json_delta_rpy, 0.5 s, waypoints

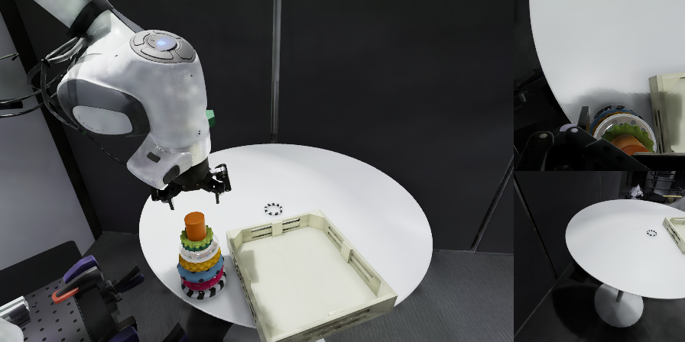R 410 -56 193, 20 31 -93, 86 -51 1, 88. Camera 185 -484 536, 60 63 -49, 72 -69 0

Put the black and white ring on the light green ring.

{"arm": {"position": {"x": 165.7, "y": 36.1, "z": -74.7}, "rotation": {"roll": -0.4, "pitch": 1.5, "yaw": -2.2}}}
